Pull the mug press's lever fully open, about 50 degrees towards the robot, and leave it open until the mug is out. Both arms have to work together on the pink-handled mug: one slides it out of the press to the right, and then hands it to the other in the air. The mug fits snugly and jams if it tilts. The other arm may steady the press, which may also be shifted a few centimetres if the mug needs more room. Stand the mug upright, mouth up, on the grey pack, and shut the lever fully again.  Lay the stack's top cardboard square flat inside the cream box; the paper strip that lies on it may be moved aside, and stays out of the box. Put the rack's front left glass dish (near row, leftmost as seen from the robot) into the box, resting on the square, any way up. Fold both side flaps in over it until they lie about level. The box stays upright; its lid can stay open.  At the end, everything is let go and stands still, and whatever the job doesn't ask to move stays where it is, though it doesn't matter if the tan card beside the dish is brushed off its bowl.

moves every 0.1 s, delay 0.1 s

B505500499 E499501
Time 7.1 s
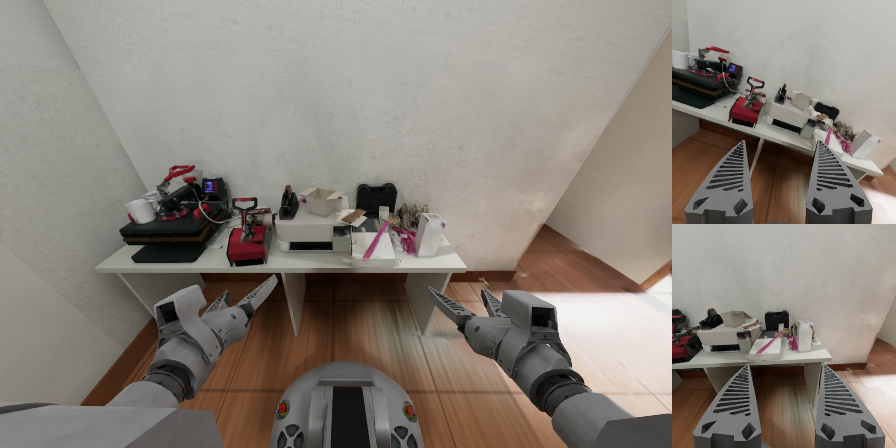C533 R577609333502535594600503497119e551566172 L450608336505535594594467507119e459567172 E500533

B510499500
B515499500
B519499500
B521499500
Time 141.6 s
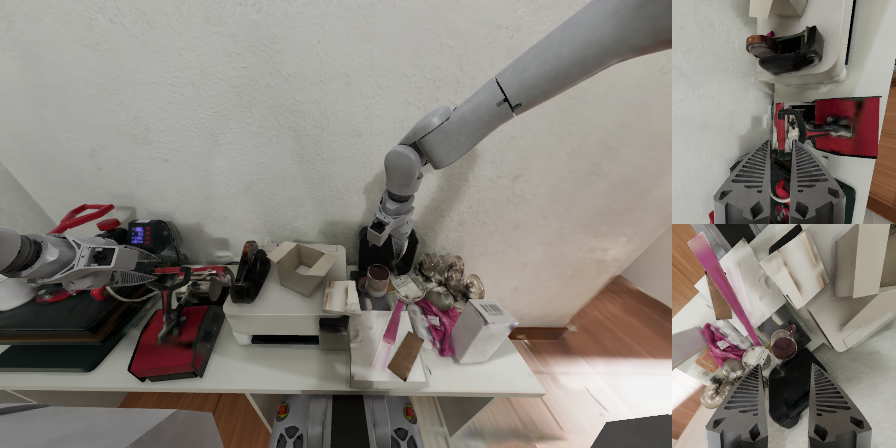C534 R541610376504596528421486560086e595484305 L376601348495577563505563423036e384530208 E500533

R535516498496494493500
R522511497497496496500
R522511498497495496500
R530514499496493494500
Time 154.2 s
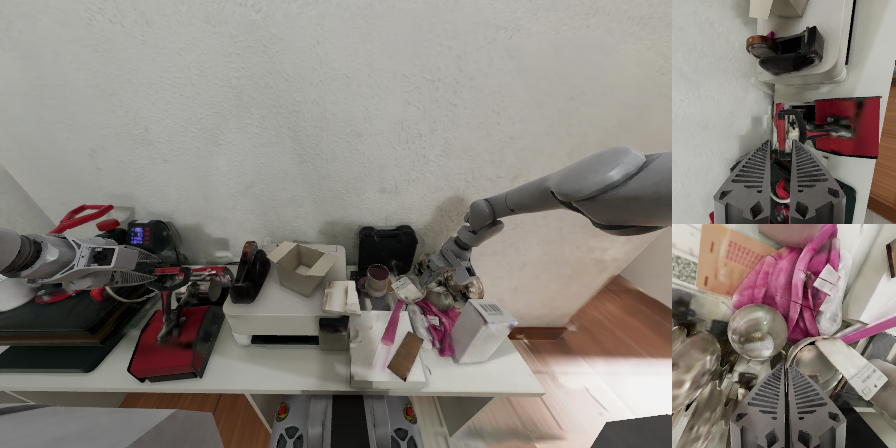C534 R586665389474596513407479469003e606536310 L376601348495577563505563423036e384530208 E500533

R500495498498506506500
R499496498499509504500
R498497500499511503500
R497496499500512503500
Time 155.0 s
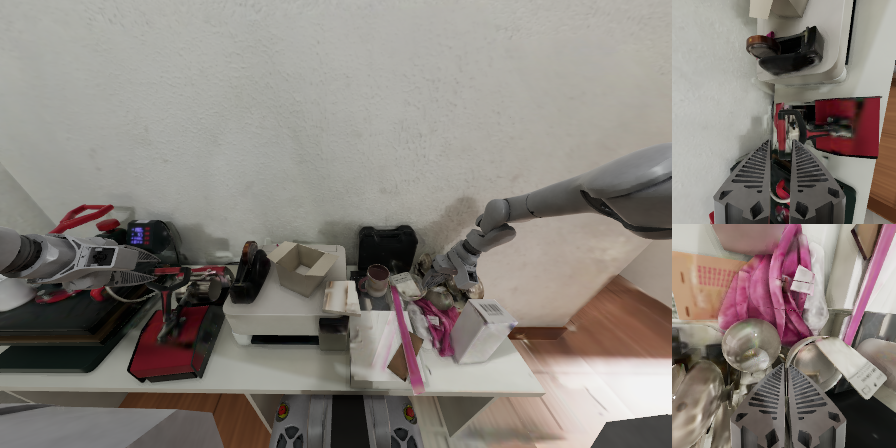C534 R587664386472594519404472497003e613534305 L376601348495577563505563423036e384530208 E500533

R496495503501512501500
R496495504501512501500
R496495504501512501500
R496495504502512501500
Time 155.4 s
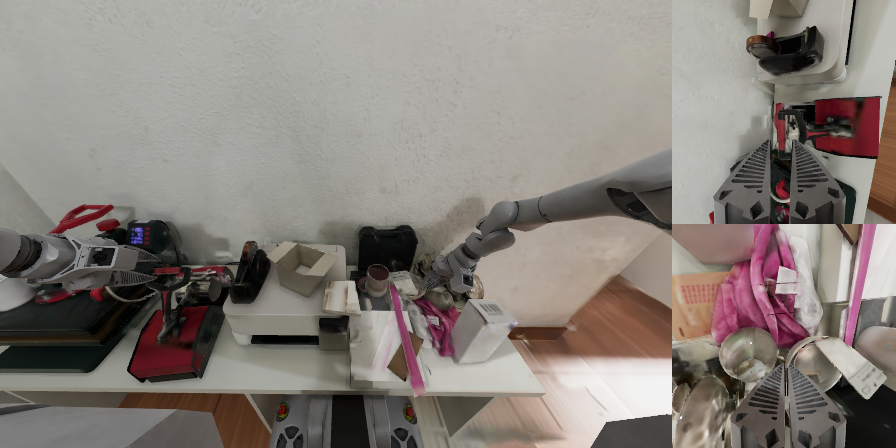C534 R587664385475594523405472513003e617532301 L376601348495577563505563423036e384530208 E500533

R495495504502512501500
R495494504501513501500
R495494504501513501500
R495495504501512500500e508503489
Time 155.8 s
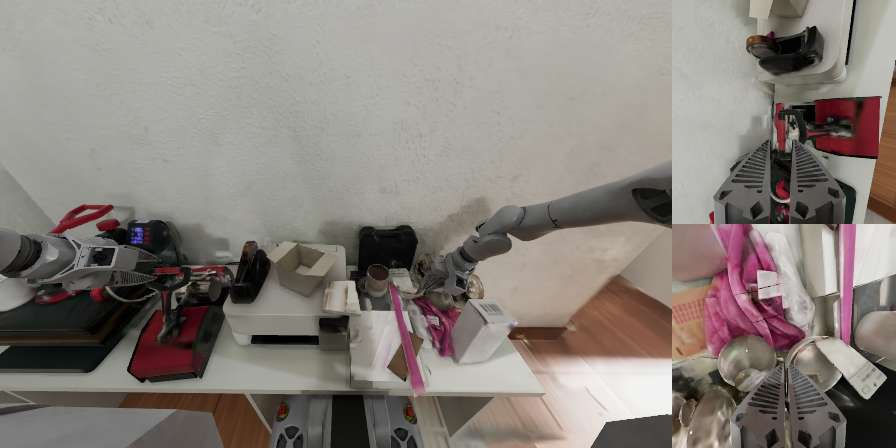C534 R587664385480594527409472530003e621532297 L376601348495577563505563423036e384530208 E500533

R495495504501512500500e508504490
R496499500501512501500
R495499500501512501500
R494497502501512501500
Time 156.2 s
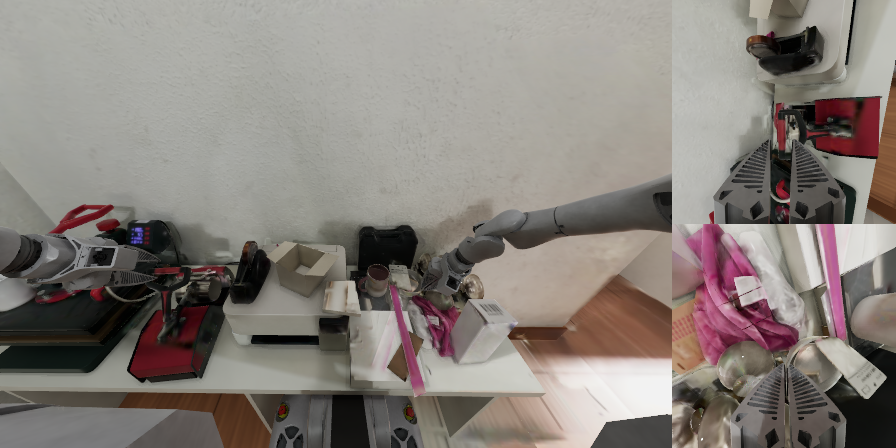C534 R585663385485594531415472544003e623532293 L376601348495577563505563423036e384530208 E500533

R494497502501512501500
R496498503501508501500
R497498503
R498498502
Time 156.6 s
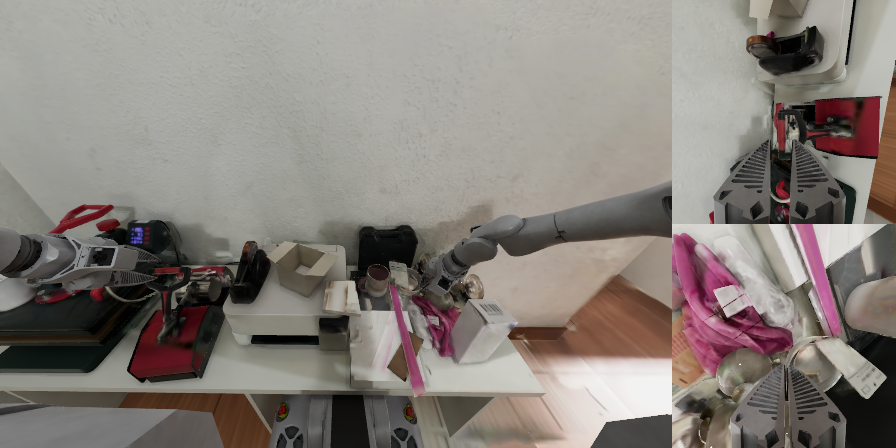C534 R585663385488594533420471553003e624533292 L376601348495577563505563423036e384530208 E500533

R498498503
R499498503
R499497503
R499498502
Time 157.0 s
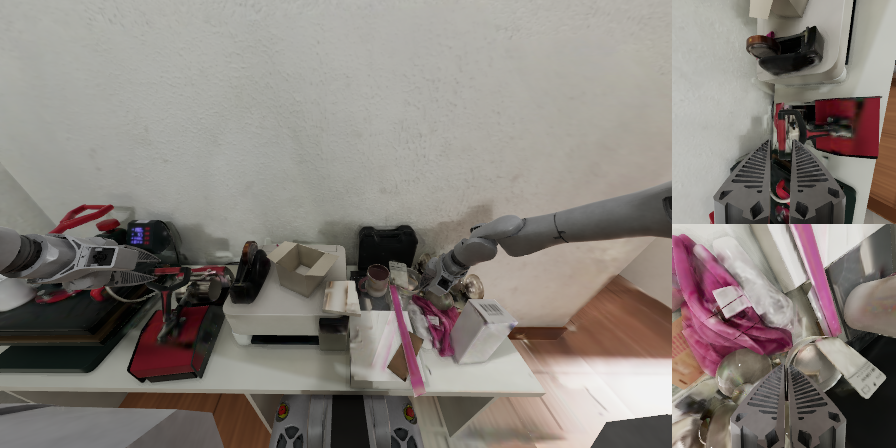C534 R584663385487593533420471553003e624533292 L376601348495577563505563423036e384530208 E500533

R499499502
R499499502
hold
hold
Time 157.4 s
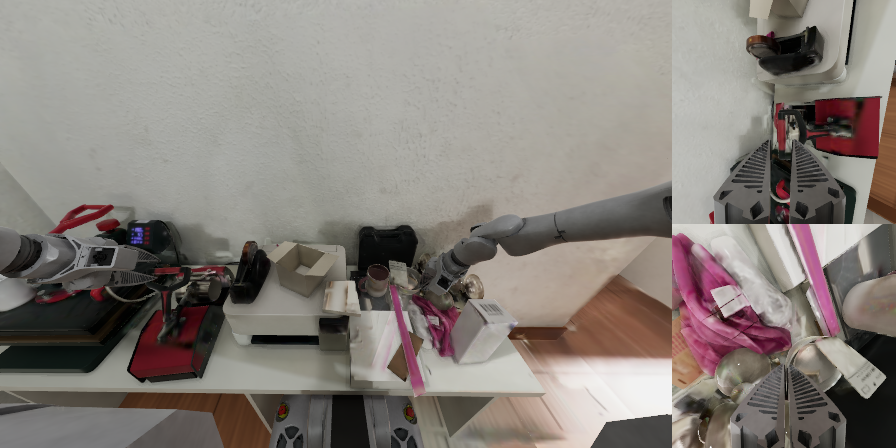C534 R584663385487593533421470553003e624533292 L376601348495577563505563423036e384530208 E500533

hold
R500500500499503499500
R500501500499506499500
R498501500499507500500
R498502498499507500500
R498502498499507500500
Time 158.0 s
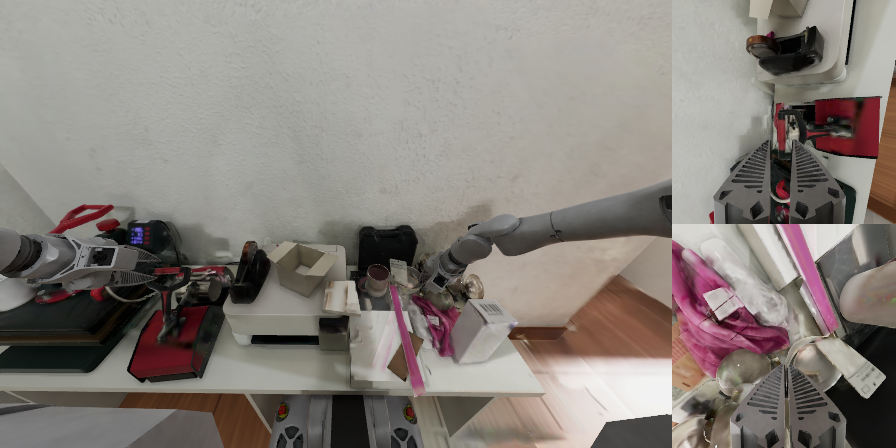C534 R584662386491594533425471560003e624533293 L376601348495577563505563423036e384530208 E500533

R498503498499507500500
R498503498499507500500
R498503498499507500500
R498502498499504500500
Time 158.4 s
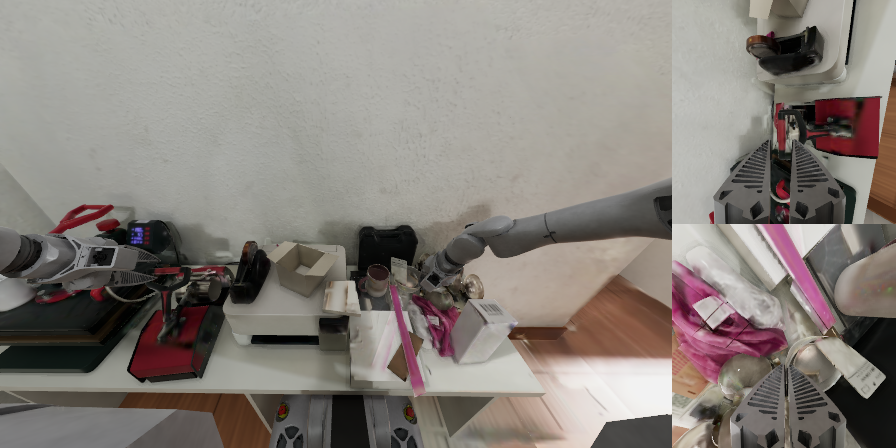C534 R584663386495594533433472569003e623534293 L376601348495577563505563423036e384530208 E500533

R499502498
R499501498
R499501498
hold
hold
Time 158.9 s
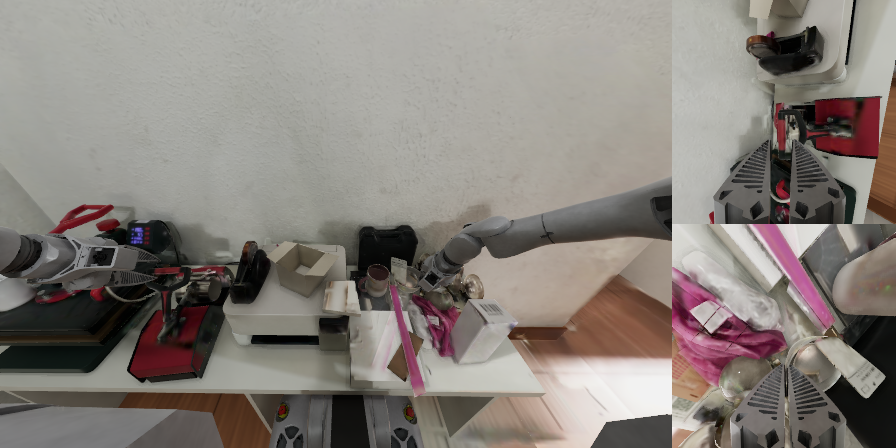C534 R584663385495594533433472569003e623534294 L376601348495577563505563423036e384530208 E500533

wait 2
R501503500
R501505500
R500506500
R498506501
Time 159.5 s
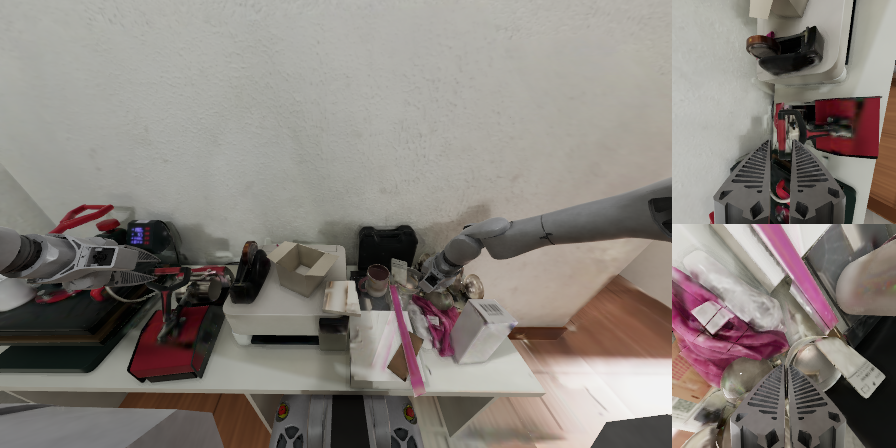C534 R584664385495594532433473569003e623535294 L376601348495577563505563423036e384530208 E500533

R500500500
R500500500
hold
hold
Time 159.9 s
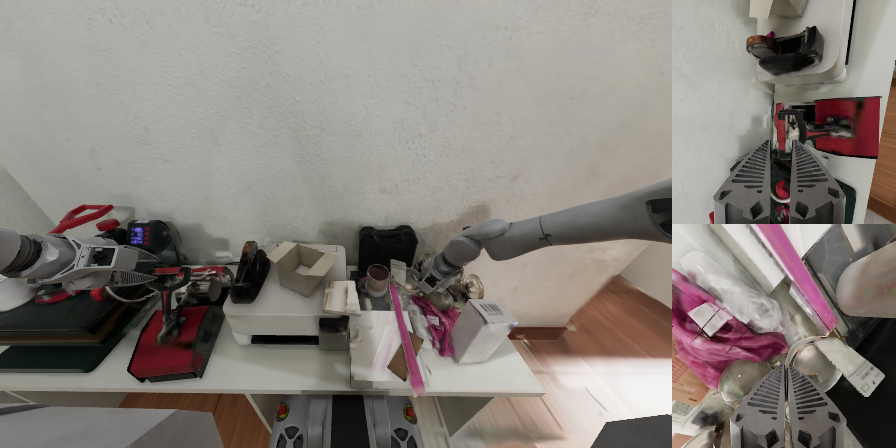C534 R583665385495594533433472569003e622535294 L376601348495577563505563423036e384530208 E500533

hold
R500503501
R500505501
R500504500
R500504500
R500500500
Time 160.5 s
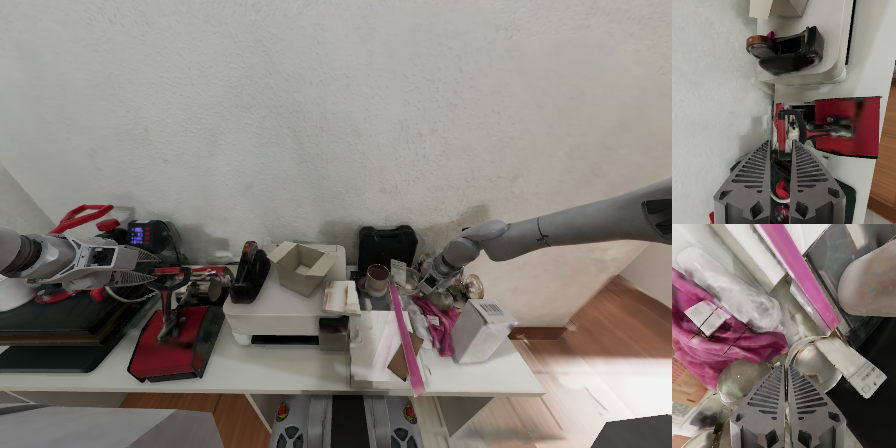C534 R584666385495594533433472569003e622535294 L376601348495577563505563423036e384530208 E500533

R500500500
hold
hold
hold
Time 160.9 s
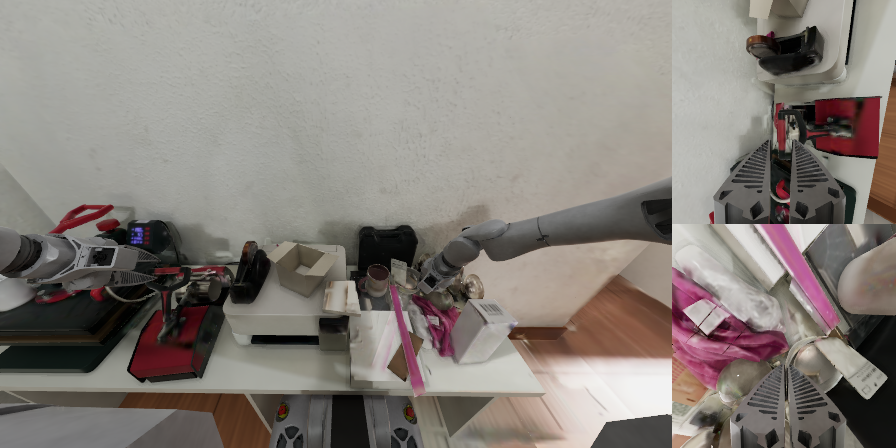C534 R584666385495594533434472569003e622535294 L376601348495577563505563423036e384530208 E500533

hold
R499501499500500500518
R499501499500500500518
R500500500500500500512
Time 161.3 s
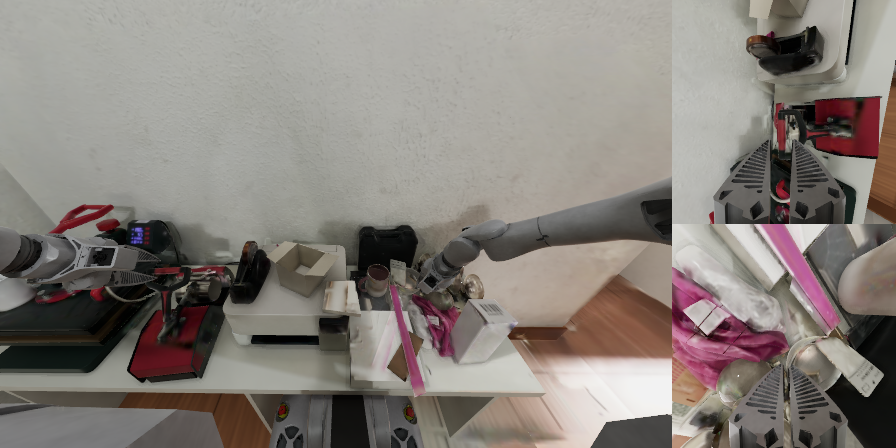C534 R584666385495594533433472569017e622535294 L376601348495577563505563423036e384530208 E500533

hold
hold
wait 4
R500494498
R500487495
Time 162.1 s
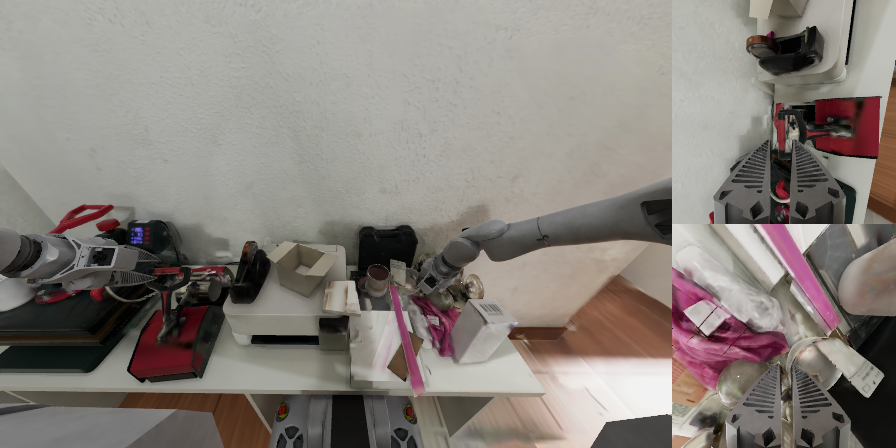C534 R583665385495594533433472569018e623535294 L376601348495577563505563423036e384530208 E500533

R503480493
R505476493
R501472491499497499505
R497470488498493498505
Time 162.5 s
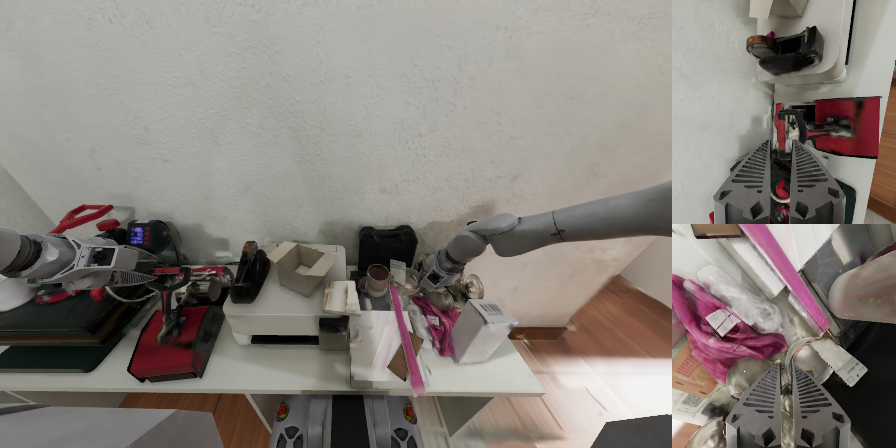C534 R583657381495595532433473569020e625531291 L376601348495577563505563423036e384530208 E500533

R488480487497488497510
R484491488495484496508
R482499486494482495511
R483500487494482494508e490499515
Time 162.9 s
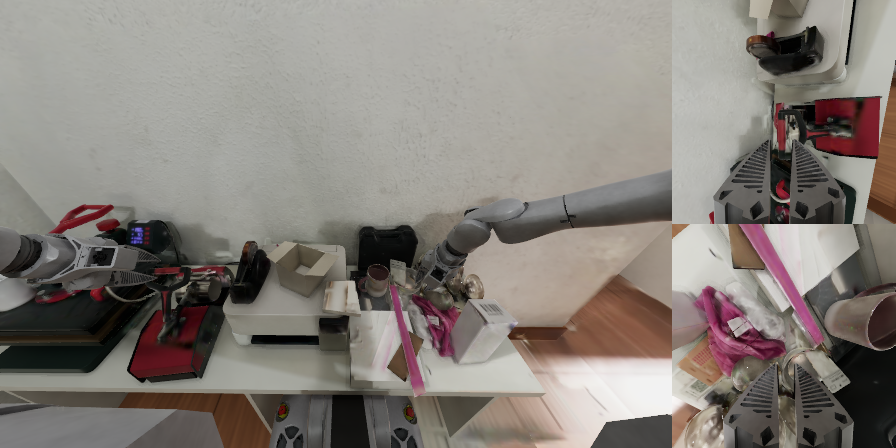C534 R577651376493597525419480555031e624527292 L376601348495577563505563423036e384530208 E500533

R483501487494482494512e489500516
R482503486493482495509
R482502485493481495512
R481500487494481495509
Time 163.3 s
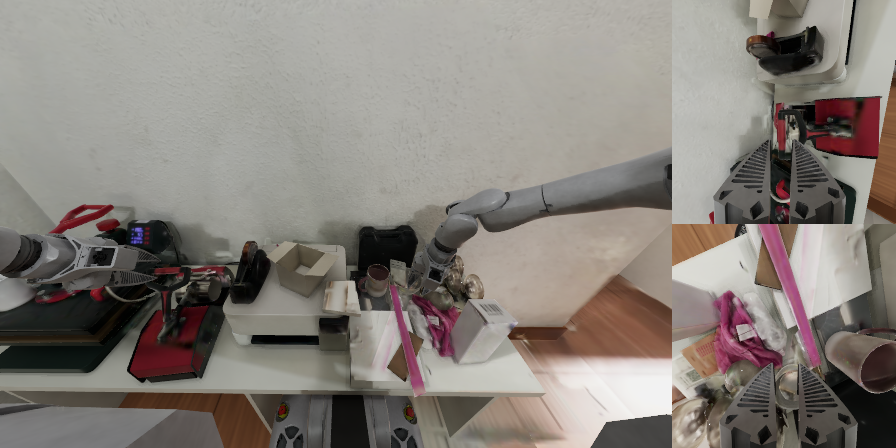C534 R571651372495598517408489538042e620526298 L376601348495577563505563423036e384530208 E500533

R482500487494482495512
R482501487494482495508
R482504489495484495511
R484505491496486496508
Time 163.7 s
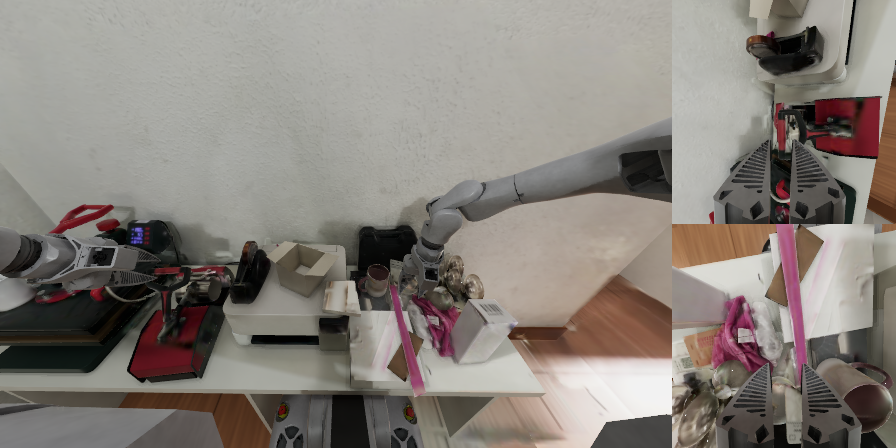C534 R562651367499600507401498513057e613524306 L376601348495577563505563423036e384530208 E500533

R487506493496489496505
R492504495497494498500
R494506497499497499500e495508504
R495507499
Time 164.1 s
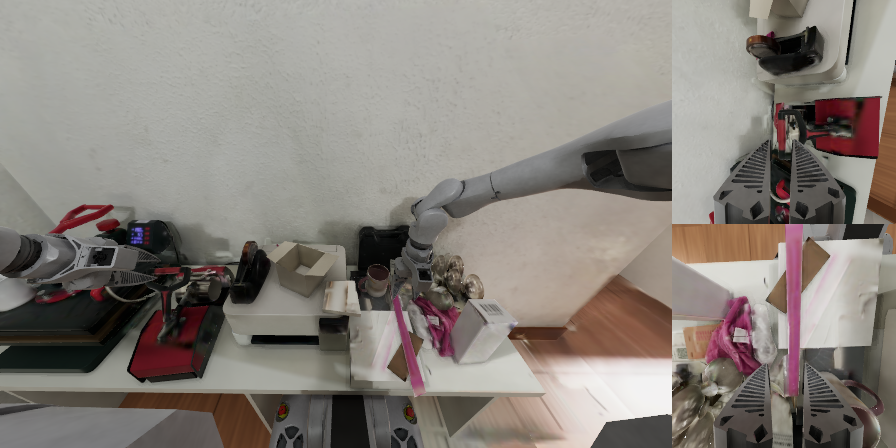C534 R559653366501600504400501503060e608524310 L376601348495577563505563423036e384530208 E500533

R498509498
R498507500
R497505502
R497505502
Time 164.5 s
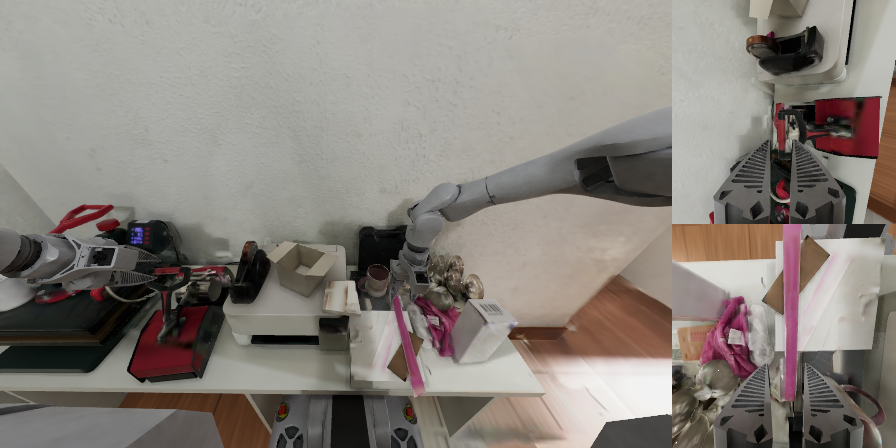C534 R557655365501600504400501503060e607527311 L376601348495577563505563423036e384530208 E500533

R497506501
R497505501
R498503502
R499501502
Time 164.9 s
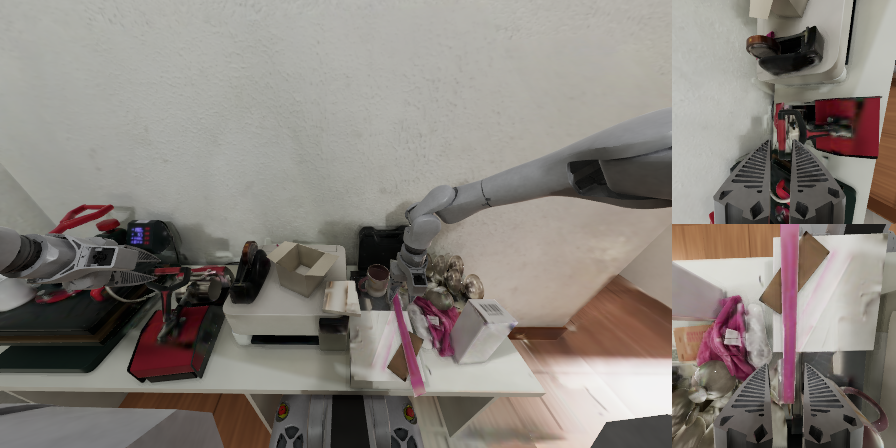C534 R556657365502600504400502503060e606528311 L376601348495577563505563423036e384530208 E500533

hold
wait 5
R500502501
R500505501
R500506500
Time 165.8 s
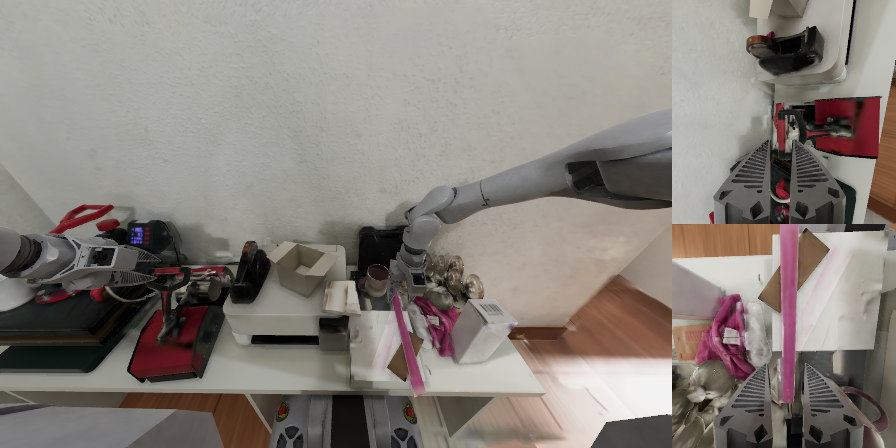C534 R556658366502600504400501503060e605528311 L376601348495577563505563423036e384530208 E500533

R500504499
R500504500
R500505500
R499506500
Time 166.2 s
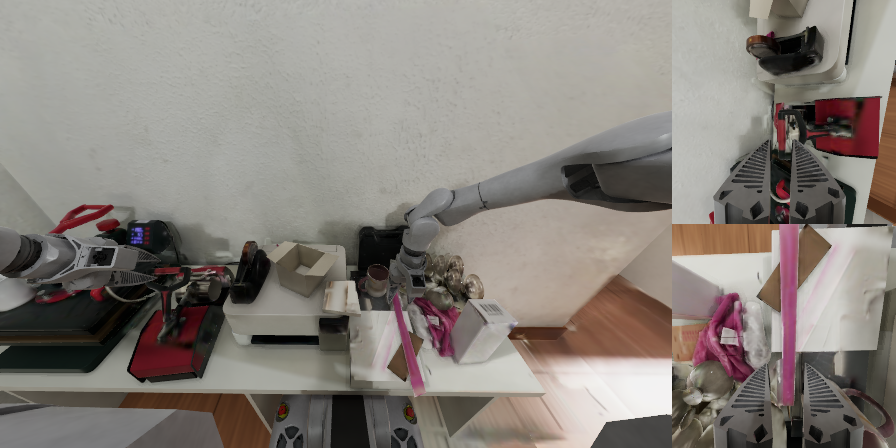C534 R556659366501600504400501503060e605529312 L376601348495577563505563423036e384530208 E500533

R499504500
R500504500
R500505501
R500506500
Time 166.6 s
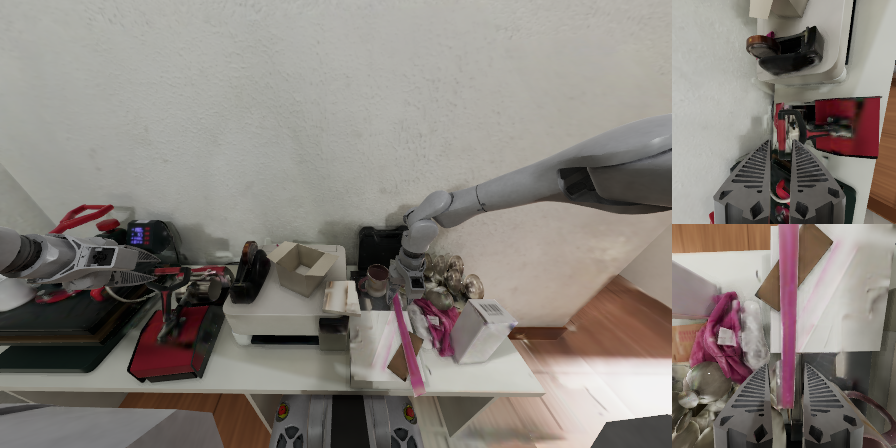C534 R556661366501600504400501503060e604530312 L376601348495577563505563423036e384530208 E500533

R500504500
R500504500
R500505500
R499506500499499500500
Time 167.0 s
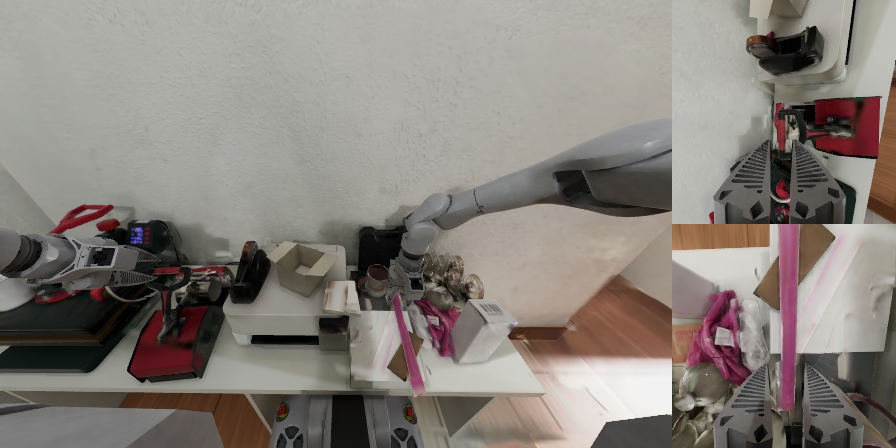C534 R556662366501600504400501503060e604531312 L376601348495577563505563423036e384530208 E500533

R500500500500500500500
R500500500
hold
hold
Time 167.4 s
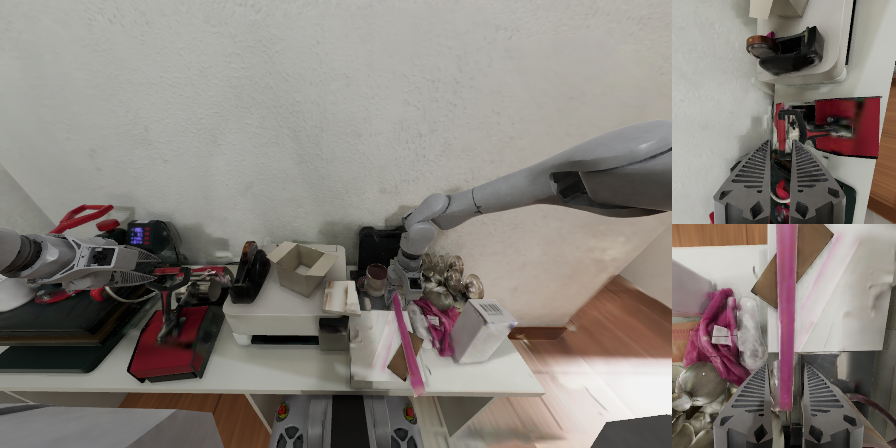C534 R555662367501600504400501502060e603531313 L376601348495577563505563423036e384530208 E500533

R502500499
R502500499
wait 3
R501499499
R501499500500500500495
R500499500500500500495
R500499500500500500494
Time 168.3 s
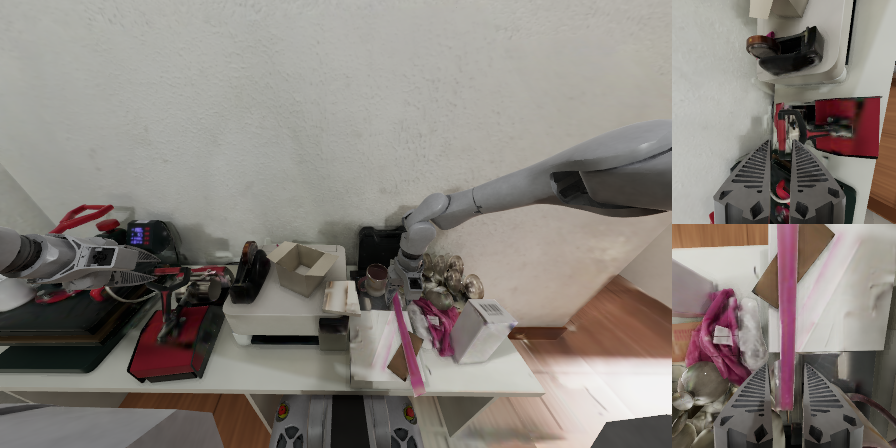C534 R555662367502600504400501503058e603531313 L376601348495577563505563423036e384530208 E500533

R500499500500500500494
R500500500500500500494
R500500500500500500494
R500500500500500500494
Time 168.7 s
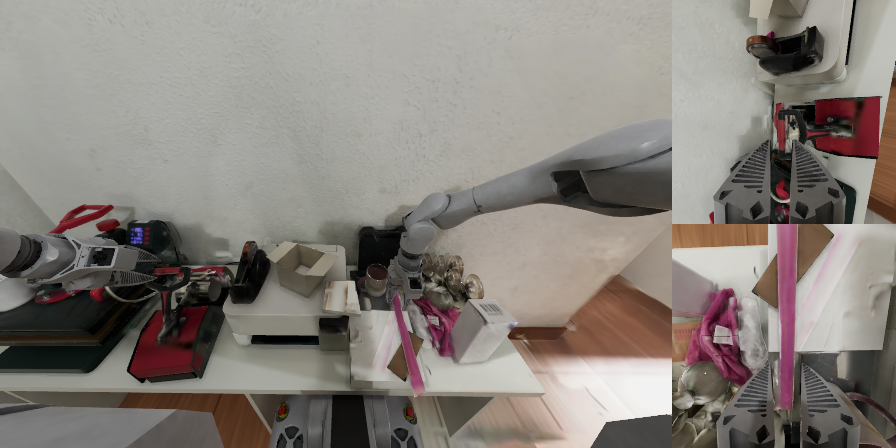C534 R555662367501600504400501502048e603531312 L376601348495577563505563423036e384530208 E500533

R500500500500500500494
R500501500500500500494
R500501500500500500494
R500501500500500500494
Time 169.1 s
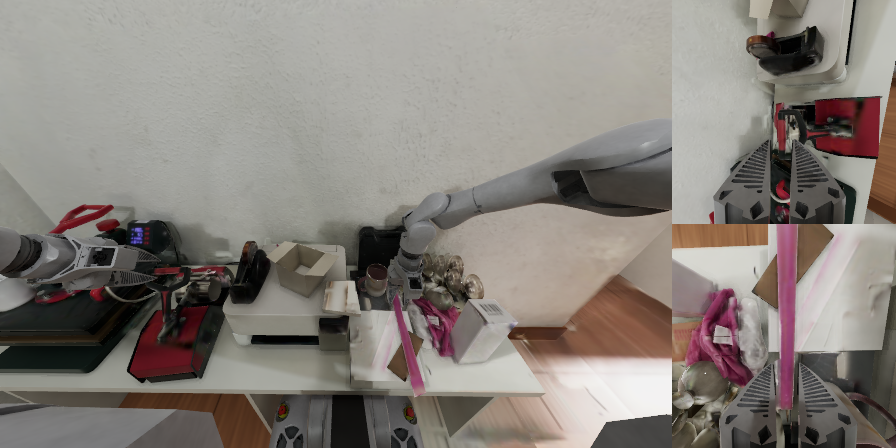C534 R555662367501600504400501502038e603531312 L376601348495577563505563423036e384530208 E500533

R500501500500500500494
R500501500500500500494
R500500500500500500494
R500500500500500500494
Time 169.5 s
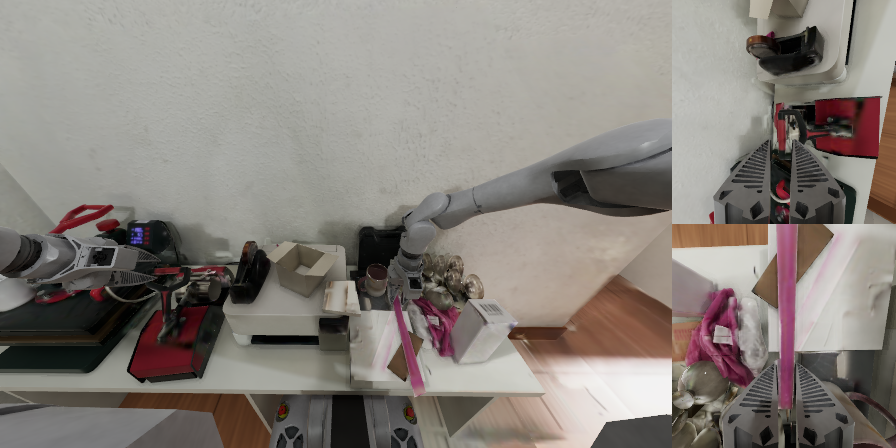C534 R555662367501600504400501503029e603531312 L376601348495577563505563423036e384530208 E500533

R500501500500500500494
R500501500
R500500500
R500500499
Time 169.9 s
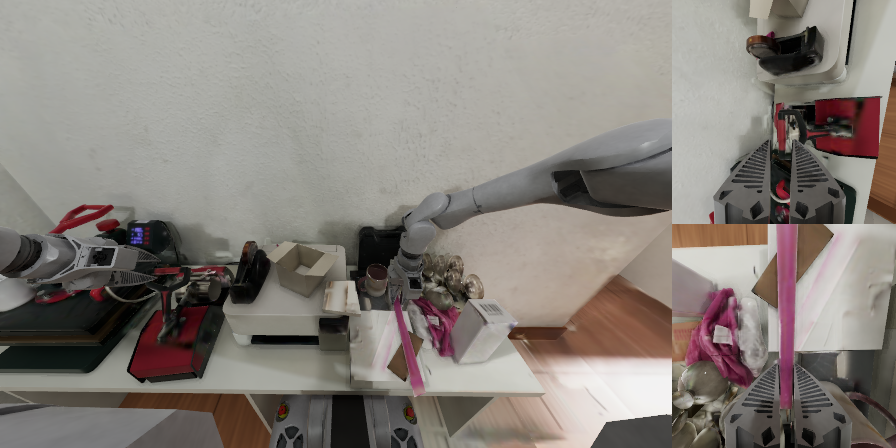C534 R555662367501600504400501503023e603531312 L376601348495577563505563423036e384530208 E500533

R500500499
hold
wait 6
R502500500500500500525
R504501499500500500525
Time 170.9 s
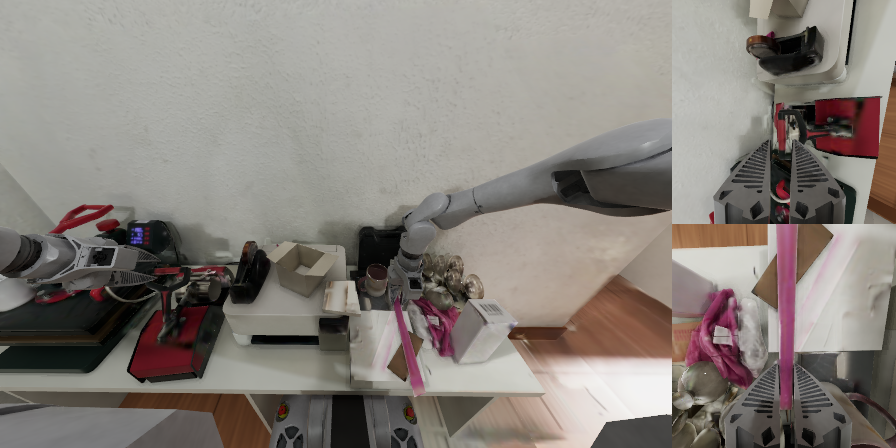C534 R555662367501600504400501503032e604531312 L376601348495577563505563423036e384530208 E500533

R503501499500500500516
hold
hold
hold
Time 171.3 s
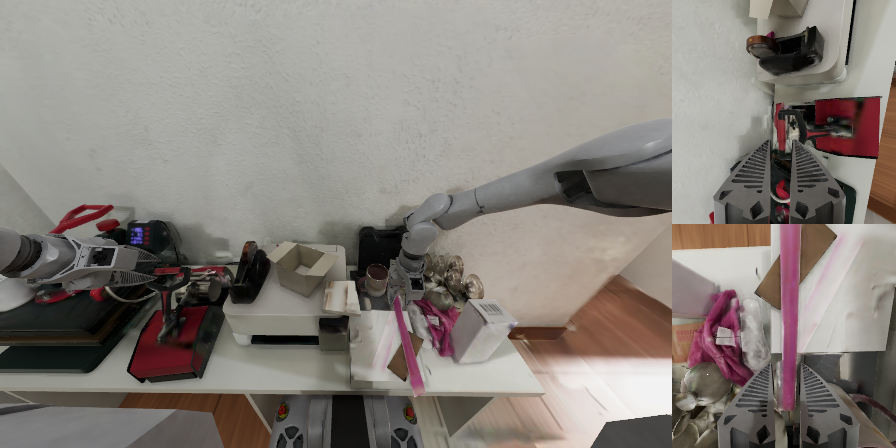C534 R556662366502600504400501503047e604531312 L376601348495577563505563423036e384530208 E500533

R499501501
R499503501
R499504500
R499505499
R499505499
R500506499
